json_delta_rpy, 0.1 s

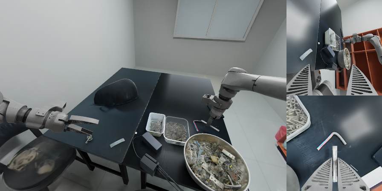R 564 -416 59, 8 -3 -100, 69 -72 8, 13. L 407 262 218, 13 -87 -48, -17 -50 85, 119. Base. Camera 52 23 669, 81 0 -59, 0 -100 0

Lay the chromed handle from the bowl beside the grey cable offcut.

{"right": {"position": {"x": 0.2, "y": -0.6, "z": -5.5}, "grip": 0.07}}
